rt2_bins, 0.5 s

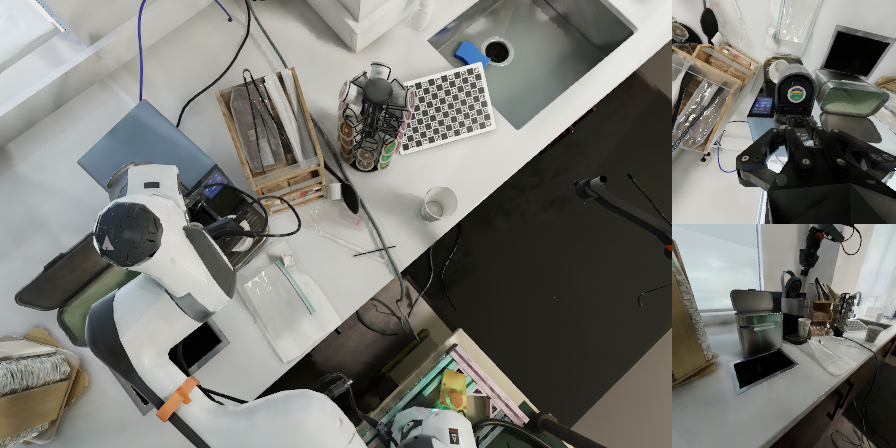R 703 59 421, 32 0 -95, -12 99 -4, 29. Camera 395 -52 1188, 14 -13 -98, -66 -75 1

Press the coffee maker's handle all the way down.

0 174 134 164 135 78 127 255
